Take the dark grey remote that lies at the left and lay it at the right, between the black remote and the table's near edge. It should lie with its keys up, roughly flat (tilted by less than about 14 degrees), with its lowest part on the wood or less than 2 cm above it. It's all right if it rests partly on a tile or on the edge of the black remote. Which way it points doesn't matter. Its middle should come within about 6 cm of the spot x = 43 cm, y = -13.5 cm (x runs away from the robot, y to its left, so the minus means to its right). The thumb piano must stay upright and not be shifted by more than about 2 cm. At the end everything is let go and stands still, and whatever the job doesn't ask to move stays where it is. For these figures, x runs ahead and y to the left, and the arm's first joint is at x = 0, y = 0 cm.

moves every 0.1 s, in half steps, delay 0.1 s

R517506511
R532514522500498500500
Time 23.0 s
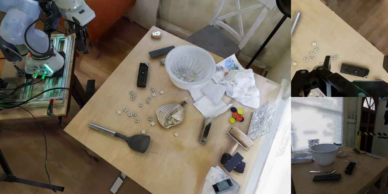C563 R437673397503600497489503599088e320593430

R563526542500496500500
R587536559500494500500
R613548577503492501500
R629556586503492503500
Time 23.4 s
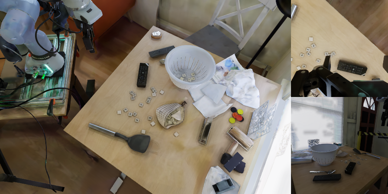C563 R444677402503600496486504599088e326590429

R641560590503492503500
R647564590502494506500
R649570589502494506500
R649572589504494505500
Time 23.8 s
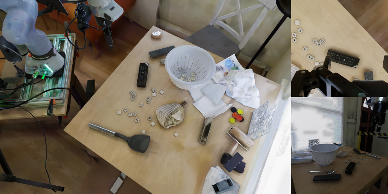C563 R461686415503600497480503598088e345584427

R649576589503492503500
R648580587503492503500
R647582588503492503500
R647586588503494503500
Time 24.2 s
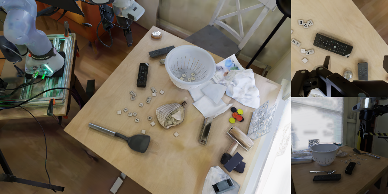C563 R480698428502600498474503597088e369583429

R645590589503494503500
R644594587503494503500
R641602585503492501500
R639606584503492501500
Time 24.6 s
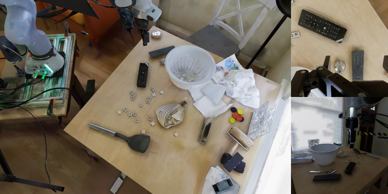C563 R498711440501600498469502595088e392589433

R634614582504494500500
R630620579504494500500
R613618568
R601614558504498500500
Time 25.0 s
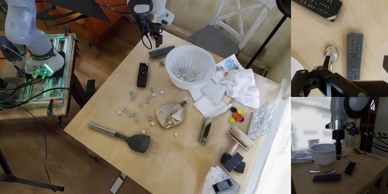C563 R514727451500600499464501593088e412601438

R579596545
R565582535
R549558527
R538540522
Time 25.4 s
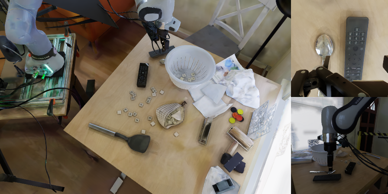C563 R523743456499600499462500592088e424613440

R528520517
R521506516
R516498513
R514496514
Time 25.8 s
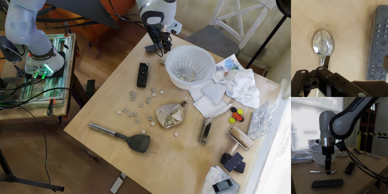C563 R526747457499600499462500592088e427618441

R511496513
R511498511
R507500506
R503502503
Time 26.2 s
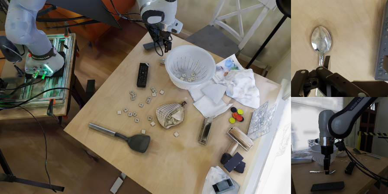C563 R527746459500600500463500593088e427618441

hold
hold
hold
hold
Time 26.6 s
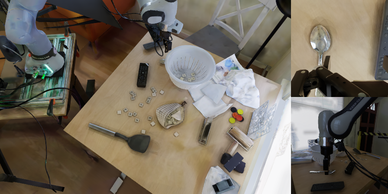C563 R527747459500600501463499593088e428619442

hold
R487498511
R474498527
R456500547498498501500
R437500560
R427498562498496501500
R423494557
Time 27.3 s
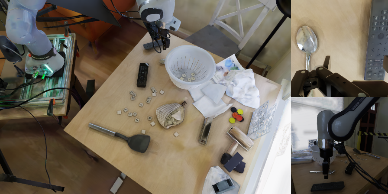C563 R525748465500600501463499593088e427618444

R433490538
R443488524
R457486506
R468486495
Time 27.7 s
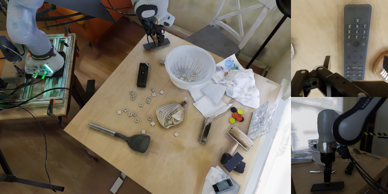C563 R517750475499600501462499593088e424616448

R477484490
R481486488
R481486490
R483488489
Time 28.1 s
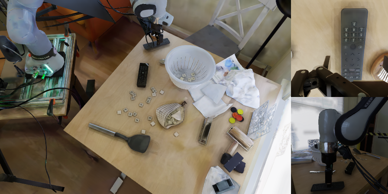C563 R515749475499600501462499593088e423615448

R488490492
R493494494
R499498496
hold
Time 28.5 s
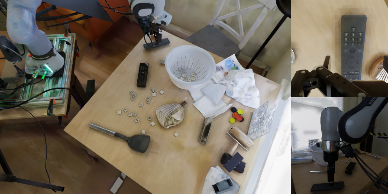C563 R513747474499600500462500592088e422612447

R504504499
R504504500
R504504500
R503504503
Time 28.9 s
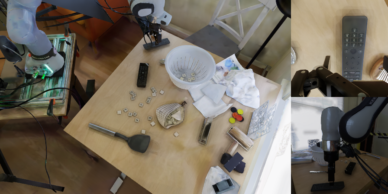C563 R513747474499600500462500592088e422612447

R503504503
R503504503
R503504503
R504504500
R504504500
R504522499500500500486
R504536499500500500486
R504536499500500500489
R504538500
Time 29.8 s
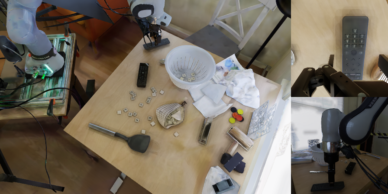C563 R513750474500600500462500592075e422613447

R505534502
R507530502
R507526502
R509522501
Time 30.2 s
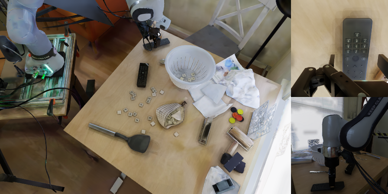C563 R512755473499600500462500592074e424616448

R509514501
R509514501
R509516501
R507518502
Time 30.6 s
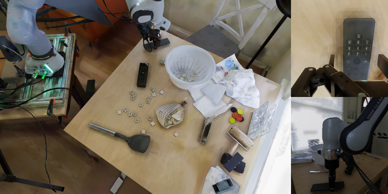C563 R512757473499600500462500593074e425617448

R507514502
R507508502
R507504502
R507500502
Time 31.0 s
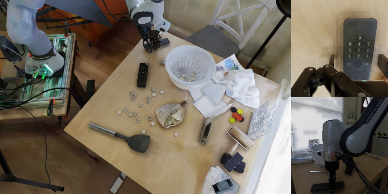C563 R512759473499600500462500593074e426618448

R507500502
R507500502
R504502500
hold
hold
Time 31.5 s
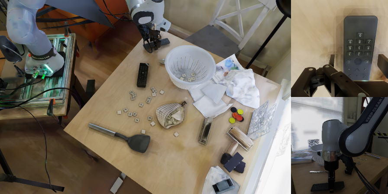C563 R513759474500600500462500592074e426619448

hold
hold
hold
hold
R500498500500500500460
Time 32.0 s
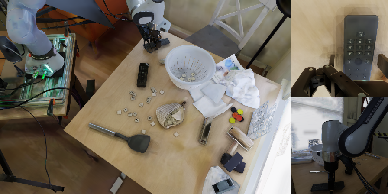C563 R513760474500600500462500592074e426619448

R499498498500500500460
R499498498500500500460
R497498499500500500460
R497498499500500500460
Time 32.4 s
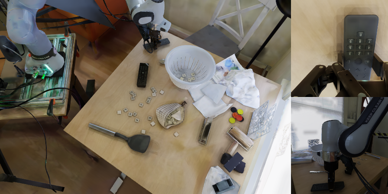C563 R514760474500600500462500592049e426619448

R497498499500500500460
R497498499500500500460
R497498499500500500460
hold
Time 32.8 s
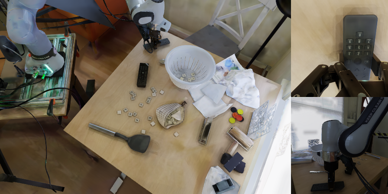C563 R514760474500600500462500592047e426619448

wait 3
R497482499
R497464499
R495432491
R488404485
R463390448501488502490
R438388415501474502490
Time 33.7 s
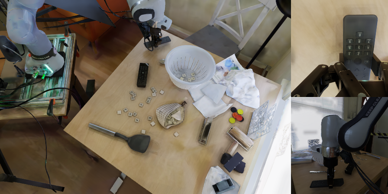C563 R515753473501600500462500592047e424615447

R411414378499462503490
R393438359499454503490
R385462353501450502490
R387476359502446499490
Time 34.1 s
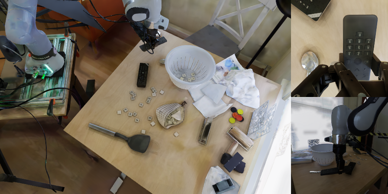C563 R506742455499600499447500585047e415604439

R390484362503446497490
R396484366502446495490
R398486367502446495490
R403486368502444495490
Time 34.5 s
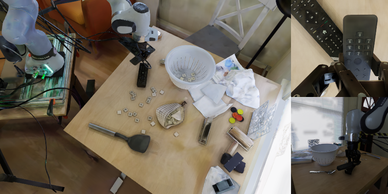C563 R491742432497600500427498568047e407596430

R405494367502444495490
R409504368502446493490
R423522388502460493490
R437540406500474494490
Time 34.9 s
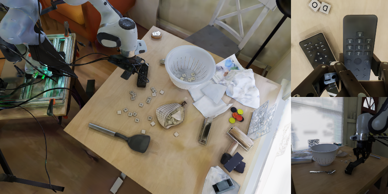C563 R476744410497600500412497547047e400593423

R460550440500486494490
R480558465500492496490
R496552484500494496490
R508546493499496496490
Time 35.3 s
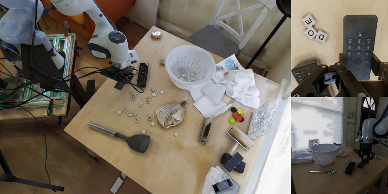C563 R468750401498600501409498541047e401594418

R512528493
R514514492
R518504491
R518500491
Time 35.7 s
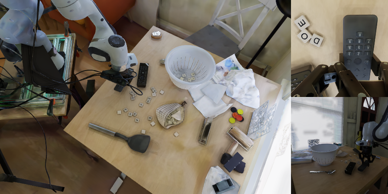C563 R467755401498600501409497541047e404596417

R519500493
R518500491
R515500494
R509502496
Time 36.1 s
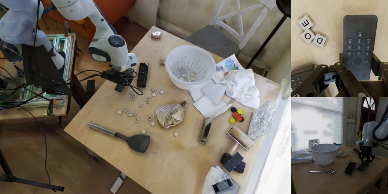C563 R468755400499600500409499541047e405596417

R506502500
hold
hold
hold
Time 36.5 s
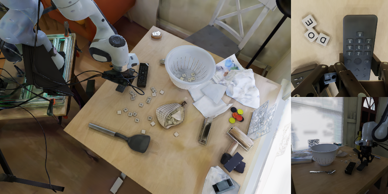C563 R469755400500600500408500540047e405597417

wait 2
R498512501
R498522501
R498526501
R498528501
R500520500
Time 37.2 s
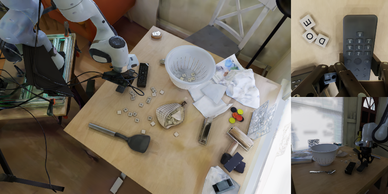C563 R469757400500600500408500540047e407598416

R502514499
R504506499500500500525
R502502499500500500525
R502500499500500500525
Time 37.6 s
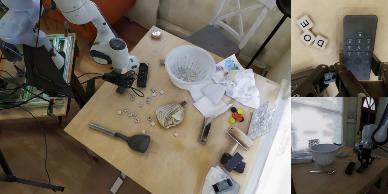C563 R469759400500600500408500540050e409599416

R500500500500500500519
R498502501500500500511
hold
hold
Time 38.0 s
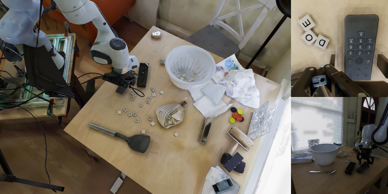C563 R469759400500600500408500540072e409599416

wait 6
R498482501
R498464501
R498432501500500500516
R496402501500500500516
R491382504501500502513
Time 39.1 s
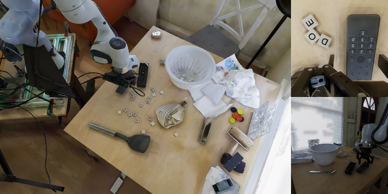C563 R471757399501600500408501540079e407598416

R485372506
R479386508
R476404511
R476438511
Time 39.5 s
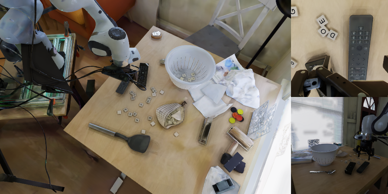C563 R472742398501600499408502540088e397591419

R476464511
R478480510
R481488512504500505500
R485488510504500505500
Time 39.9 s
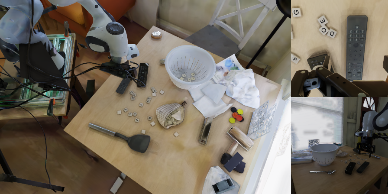C563 R471737398502600498408502540088e391589421

R486488509
R489486506
R493488505
R495492504
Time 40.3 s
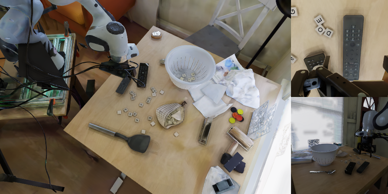C563 R470736399500600499408500539088e390588421

R497498503
hold
hold
hold
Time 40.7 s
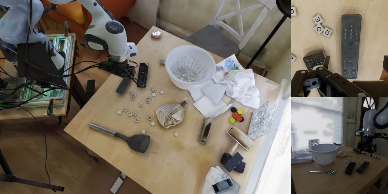C563 R469735400499600500408499540088e389588422

hold
hold
hold
hold
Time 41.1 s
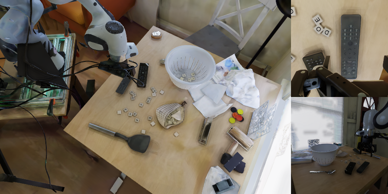C563 R469735400499600500408499540088e389588422

hold
hold
hold
hold
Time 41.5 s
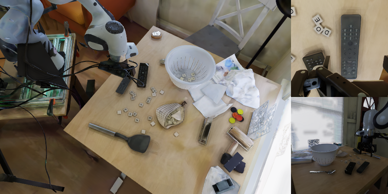C563 R469735400499600500408499540088e389588422

hold
hold
hold
hold
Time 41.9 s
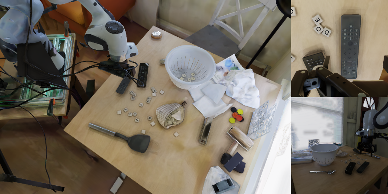C563 R469735400499600500408499540088e389588422

done
